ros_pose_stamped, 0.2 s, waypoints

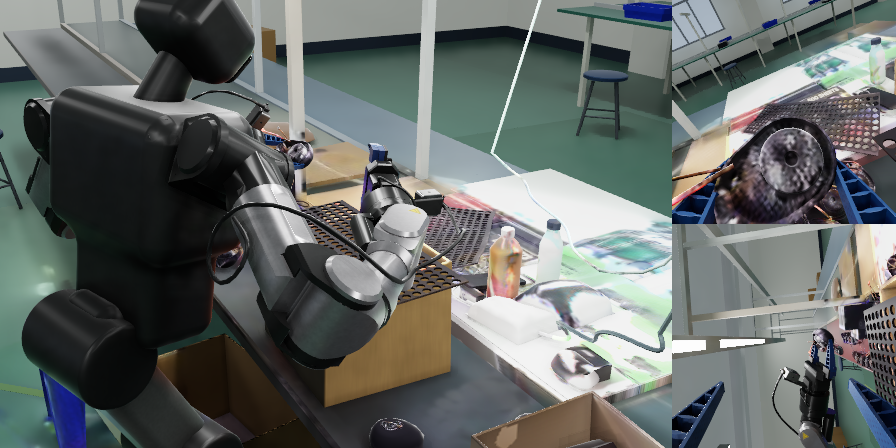R 338 -159 387, 64 76 8, -2 12 -99, 100. L 496 193 312, 86 -47 -18, -50 -80 -32, 79. Camera -689 -1035 844, 68 63 -38, 68 -73 0
right_pose: {position: {x: 0.3379, y: -0.1594, z: 0.3873}, orientation: {x: -0.625, y: 0.261, z: -0.219, w: 0.702}}
right_gripper: {position: 0.1004}
left_pose: {position: {x: 0.4965, y: 0.1932, z: 0.3118}, orientation: {x: 0.703, y: -0.309, z: 0.638, w: 0.054}}
left_gripper: {position: 0.0786}

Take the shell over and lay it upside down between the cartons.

right_pose: {position: {x: 0.3412, y: -0.1624, z: 0.3818}, orientation: {x: -0.584, y: 0.334, z: -0.169, w: 0.721}}
right_gripper: {position: 0.1010}
left_pose: {position: {x: 0.4965, y: 0.1932, z: 0.3116}, orientation: {x: 0.703, y: -0.308, z: 0.638, w: 0.053}}
left_gripper: {position: 0.0383}
